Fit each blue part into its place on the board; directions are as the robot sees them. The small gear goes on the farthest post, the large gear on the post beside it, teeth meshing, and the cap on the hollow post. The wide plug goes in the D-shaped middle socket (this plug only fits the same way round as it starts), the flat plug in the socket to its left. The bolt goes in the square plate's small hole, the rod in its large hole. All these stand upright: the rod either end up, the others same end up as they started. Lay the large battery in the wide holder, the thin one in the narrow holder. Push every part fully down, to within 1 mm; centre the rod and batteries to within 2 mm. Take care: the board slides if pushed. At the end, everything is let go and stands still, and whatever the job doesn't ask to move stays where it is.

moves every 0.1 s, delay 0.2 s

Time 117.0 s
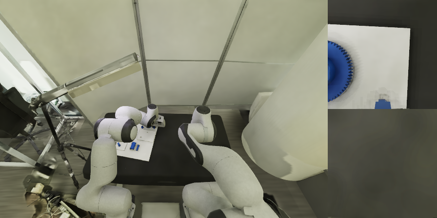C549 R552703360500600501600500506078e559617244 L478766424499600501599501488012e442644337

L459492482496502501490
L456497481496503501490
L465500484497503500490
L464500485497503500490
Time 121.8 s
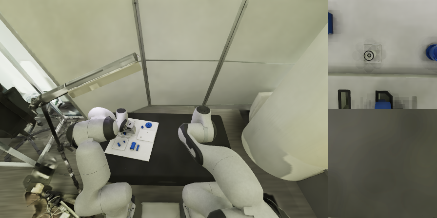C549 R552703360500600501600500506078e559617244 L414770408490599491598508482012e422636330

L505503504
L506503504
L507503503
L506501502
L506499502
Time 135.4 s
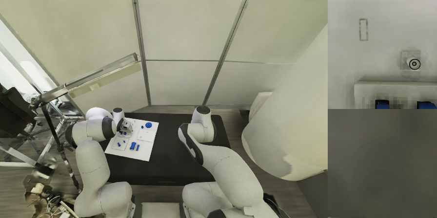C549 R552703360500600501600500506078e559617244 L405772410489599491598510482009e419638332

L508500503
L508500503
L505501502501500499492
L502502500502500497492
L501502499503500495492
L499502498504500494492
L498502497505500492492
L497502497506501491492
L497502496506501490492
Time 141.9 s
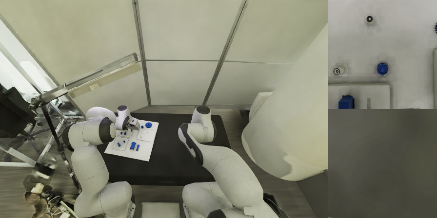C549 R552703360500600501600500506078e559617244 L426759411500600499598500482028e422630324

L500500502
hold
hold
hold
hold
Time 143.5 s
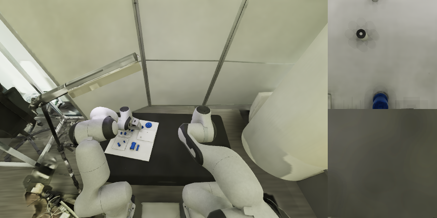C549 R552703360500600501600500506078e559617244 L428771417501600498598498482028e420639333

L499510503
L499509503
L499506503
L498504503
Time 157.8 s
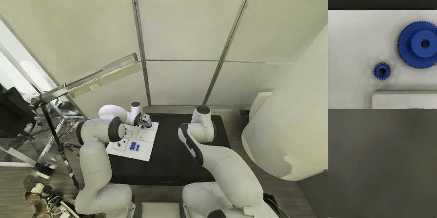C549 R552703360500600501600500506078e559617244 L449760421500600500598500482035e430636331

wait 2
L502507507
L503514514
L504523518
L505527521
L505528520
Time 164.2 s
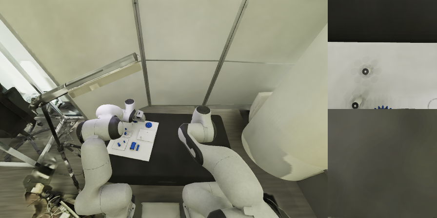C549 R552703360500600501600500506078e559617244 L433762435498600506599503484021e425643337

L495522519503502497490
L497520520502502498490
L497516519502502498490
L498514519502502498490
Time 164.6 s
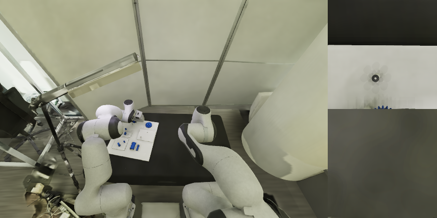C549 R552703360500600501600500506078e559617244 L432766436498600506599503484021e424645339

L498514518502502498490
L498513517502502498490
L498513517
L498513516
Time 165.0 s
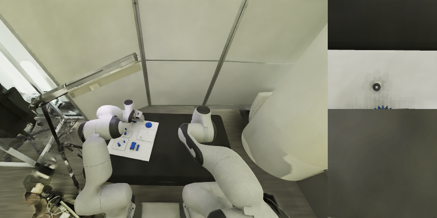C549 R552703360500600501600500506078e559617244 L431767438499600507599502483021e424647340

L498513516
L499512515
L499512515
L499511514
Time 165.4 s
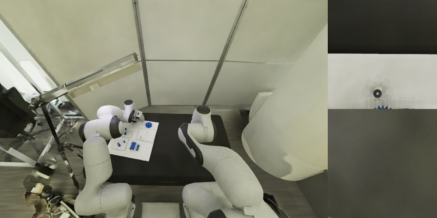C549 R552703360500600501600500506078e559617244 L431768439499600507599502483021e424649341

L499510513
L499509512
L499509512
L499508510
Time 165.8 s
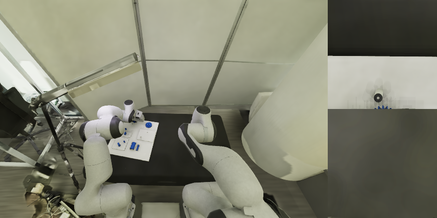C549 R552703360500600501600500506078e559617244 L431769440499600507599502483021e424650342

L499507508
L500504505
L500501502
hold
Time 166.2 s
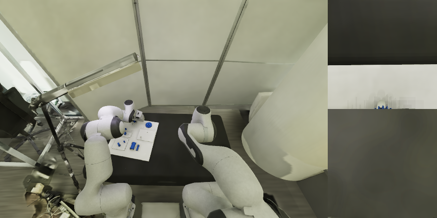C549 R552703360500600501600500506078e559617244 L431771443500600508598502481021e424652343

hold
L500499498
L500498498
L500498498
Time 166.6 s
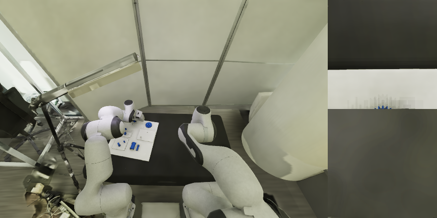C549 R552703360500600501600500506078e559617244 L431772443500600508598501482021e423653343

L500498498
L500498498
L500498498
L500498498
L500498498
L500499498
L500499498
L500499498
L500499498
L500499498
L500499498
L500499498
L500499499
L500500501
L499502502
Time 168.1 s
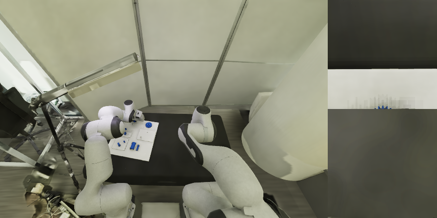C549 R552703360500600501600500506078e559617244 L431771443501600508598501482021e423653343

L499502504
L499503505
L499504506
L499504507
L499505507
L499506507
L499506507
L499509507
L500511506
L500514506499500500490
L500516506498500500490
L500518506497500500490
L500521506496500500490
L500522506495500500490
L500523505493500501490
L500521504493500501490
L501517503493500501490
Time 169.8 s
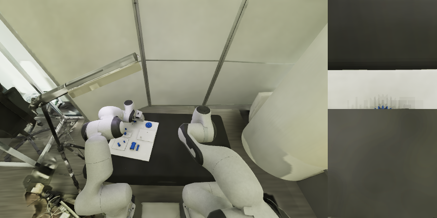C549 R552703360500600501600500506078e559617244 L431773443501600507598501482021e423654344

L501515502493500501490
L501513501493500500490
L500512502494500500490
L500512502495500500490
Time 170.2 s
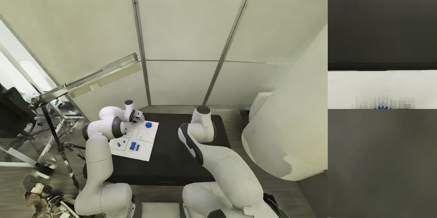C549 R552703360500600501600500506078e559617244 L431775443500600504598500482021e424656345

L500512502496500501490
L500512502496500501490
L500511502497500500490
L500509502
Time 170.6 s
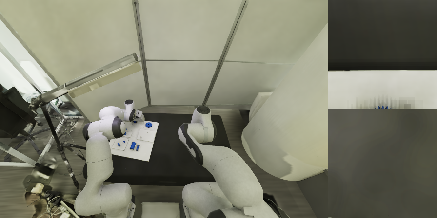C549 R552703360500600501600500506078e559617244 L431775443501600501598500482021e424657345

L500509502
L500509502
L500509502
L500504501
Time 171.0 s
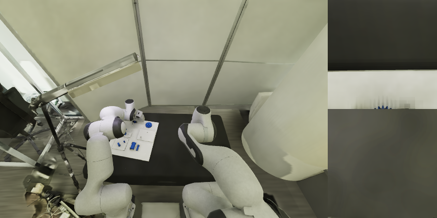C549 R552703360500600501600500506078e559617244 L431775443500600499598500482021e424658346

L500499500
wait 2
L500499500500500500514
L500499500500500500513
L500499500500500500512
L498499501
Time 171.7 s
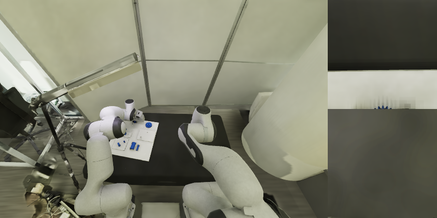C549 R552703360500600501600500506078e559617244 L431775443500600499598499481030e424658346

L497499501
L497499501
L497499501
L497489501
L497479501
L501462497
L508446493
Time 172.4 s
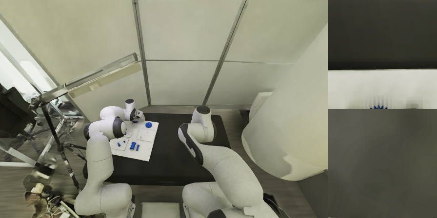C549 R552703360500600501600500506078e559617244 L431775443500600499598499481032e424656345

L525440480501500500516
L540442465501500500516
L548451454500500500511
L550460449
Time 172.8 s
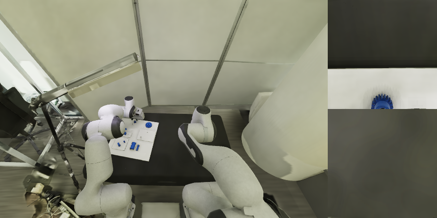C549 R552703360500600501600500506078e559617244 L434764442500600500598499481048e425650342

L542468454
L532474462
L519481473
L510486482502498500500
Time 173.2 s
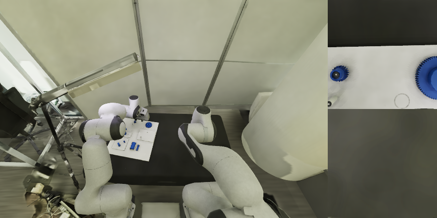C549 R552703360500600501600500506078e559617244 L447755432500600497598499480048e429641335

L506489489503498500500
L505491493503498500500
L505491494503498500500
L505491495503498500500
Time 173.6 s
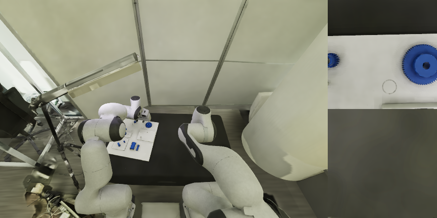C549 R552703360500600501600500506078e559617244 L448754429500600497598500480048e430637333

L504492495
L504493496
L503496497
L502499499
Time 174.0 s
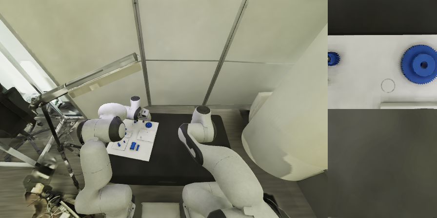C549 R552703360500600501600500506078e559617244 L449752428500600499598500482048e431636331

hold
L500502501
L500502502
L500502502
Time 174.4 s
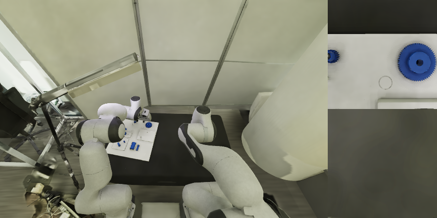C549 R552703360500600501600500506078e559617244 L449752427500600500598500482048e431635330

L500502502
L500502502
L500502502
L500502502
L500502502
L500502502
L500502502
L500501502
L500501503
L500500503
L500500503
L500500502
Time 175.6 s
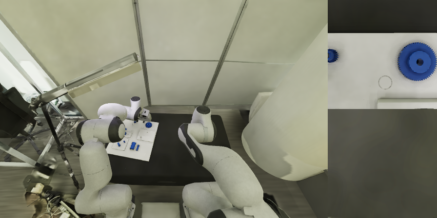C549 R552703360500600501600500506078e559617244 L449752427500600499598500482048e431635331

hold
hold
hold
hold
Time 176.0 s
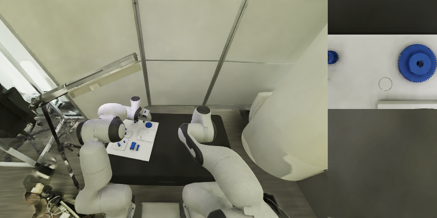C549 R552703360500600501600500506078e559617244 L450752428500600500598500482048e431636331

L507505503
L515511506
L526520510
L533526513
L533527514
L526529514
L518528513
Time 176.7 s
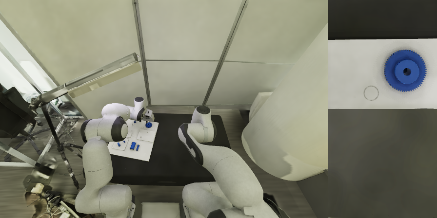C549 R552703360500600501600500506078e559617244 L458758430500600499598499481048e434640335

L511526512
L507522510
L505518509
L503511507
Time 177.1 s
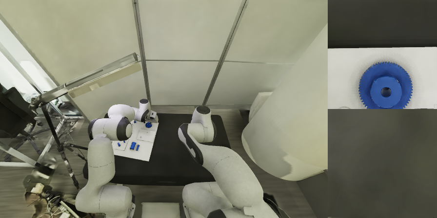C549 R552703360500600501600500506078e559617244 L464766432500600499598499481048e436646340

L501508506
L499507505
L499508504
L499509503
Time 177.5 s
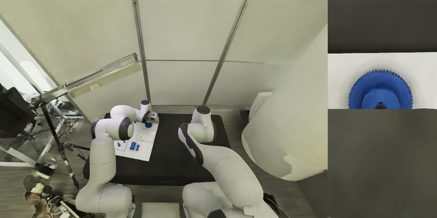C549 R552703360500600501600500506078e559617244 L465769433501600499598499481048e437649342

L499510503
L499509503
L499506503
L499503503
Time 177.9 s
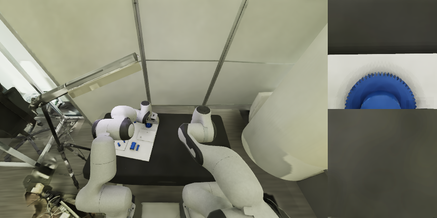C549 R552703360500600501600500506078e559617244 L465772433500600499598499481048e437651343

L499500503
L499499503
L499499502
hold
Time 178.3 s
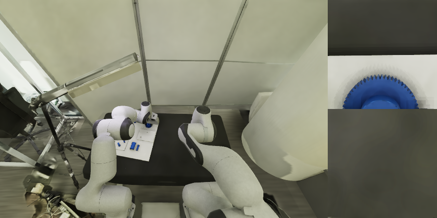C549 R552703360500600501600500506078e559617244 L465773434500600499598500482048e438652343

hold
hold
hold
L499500499500500500465
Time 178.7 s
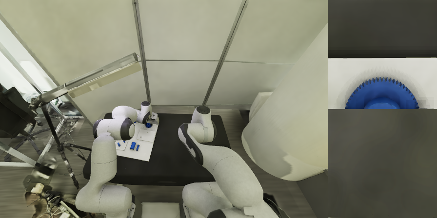C549 R552703360500600501600500506078e559617244 L465772434500600500598500482048e438652343

L500500499500500500465
L500500499500500499480
L500500499500500499481
L500500499500500499481
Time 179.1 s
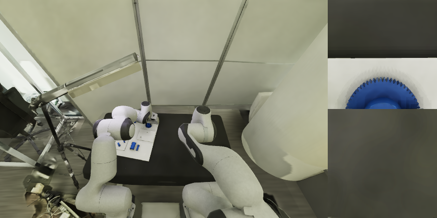C549 R552703360500600501600500506078e559617244 L465773434500600500598500482033e438651343

L500500499499500500481
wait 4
L500490499
L500479499
L490467498500500500490
L480455498501499499490
L466460495502499499490
L455471489502499499490
L449483484502500499490
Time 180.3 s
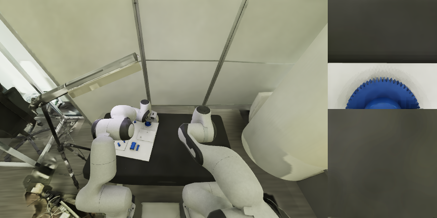C549 R552703360500600501600500506078e559617244 L461765437499600502599501483033e436648341

L463491484
L464495485502501498490
L464495486503501498490
L459494487504500498490
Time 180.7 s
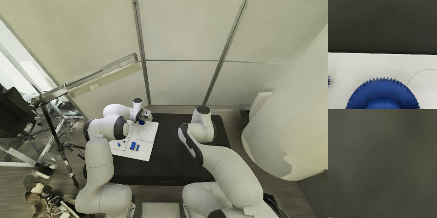C549 R552703360500600501600500506078e559617244 L448762435499600504599502485033e431644338

L467492489503500499490
L465493489
L468493489
L469494490
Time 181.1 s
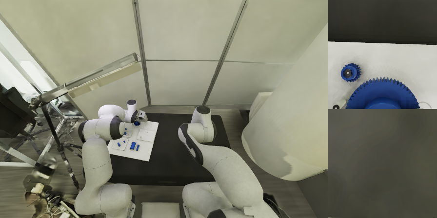C549 R552703360500600501600500506078e559617244 L437763433499600506599502486033e426642337

L477494490
L483499491
L488503492
L492504493
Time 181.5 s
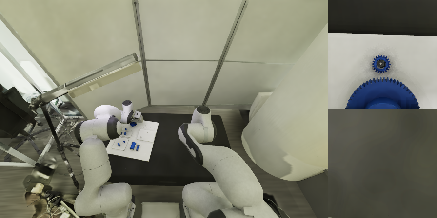C549 R552703360500600501600500506078e559617244 L429764432498600506599502486033e424642336

L495506496
L497506500
L498506501
L499506503
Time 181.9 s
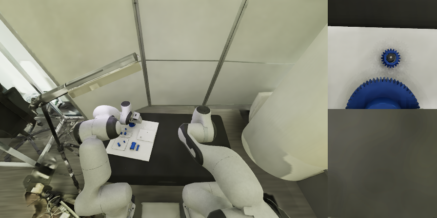C549 R552703360500600501600500506078e559617244 L427765431498600506599502486033e423642336

L499505505
L499505506
L499504507
L499504508
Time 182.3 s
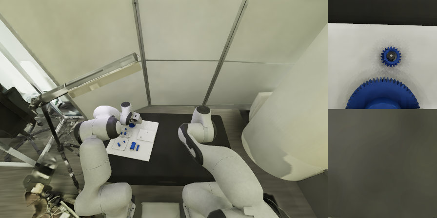C549 R552703360500600501600500506078e559617244 L427767431499600506599502486033e423643337

L499504508
L498504508
L498504508
L499502507
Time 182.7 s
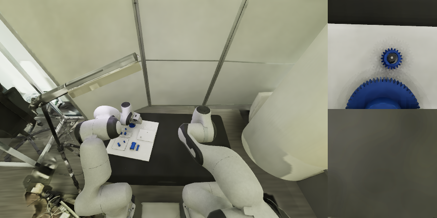C549 R552703360500600501600500506078e559617244 L427768431499600506599502486033e423644337

L499501506
L499501505
L499501505
L499501504
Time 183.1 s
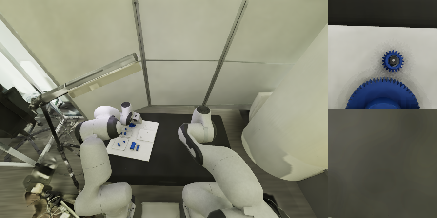C549 R552703360500600501600500506078e559617244 L427768432499600506599502486033e422644338

L500502503
L500501502
hold
hold
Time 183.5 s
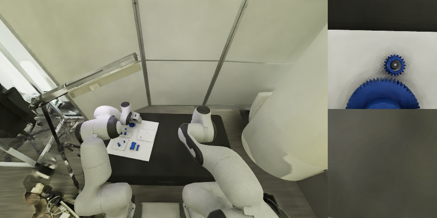C549 R552703360500600501600500506078e559617244 L426768433500600507599501485033e422645338

hold
hold
hold
L501500498
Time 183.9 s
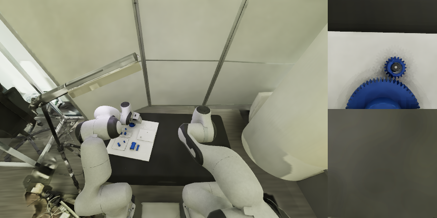C549 R552703360500600501600500506078e559617244 L426768434500600507599501485033e422645338

L501500498
L501500498
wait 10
L500500499
L500501500
L500501501
L500502502
L500502503
L500503503
L500503504
L500504504
L500505504
L500505504
L500508504
L500510503
L500513503
L500515503498500500490
L500517503
L500519502497500500490
L500517502496500500490
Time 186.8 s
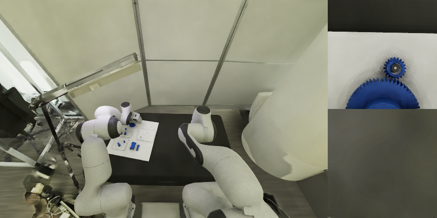C549 R552703360500600501600500506078e559617244 L426770434500600507599501485033e423646339

L500515502495500500490
L500512501495500500490
L500511500495500500490
L500511500495500500490
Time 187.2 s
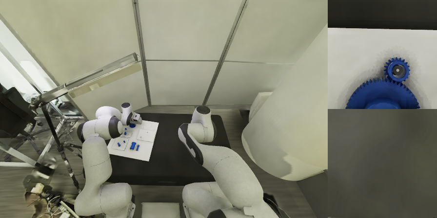C549 R552703360500600501600500506078e559617244 L427772434500600504599501485033e423648340

L500511499495500499490
L500511499496500499490
L500511499496500499490
L500510499497501499490
